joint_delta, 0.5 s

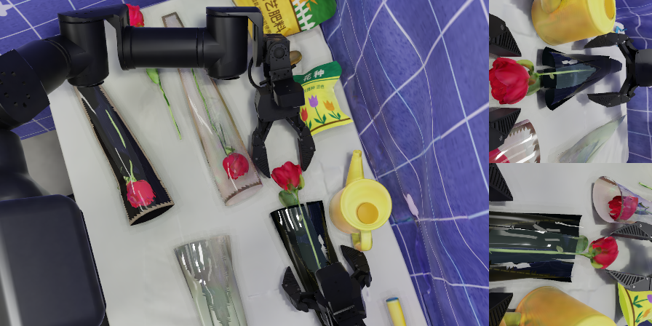R joints -17 -36 26 -106 10 29 80, 419 -92 16, -3 62 -78, 100 6 1, 108. L joints -25 35 -26 -84 5 7 -82, 420 89 36, -10 -81 -57, -99 12 1, 67. Camera 281 -66 1106, 6 18 -98, 95 -31 0

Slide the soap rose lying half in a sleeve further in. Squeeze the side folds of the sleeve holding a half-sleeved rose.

R502504503513502492497491 L500492494514495490505491
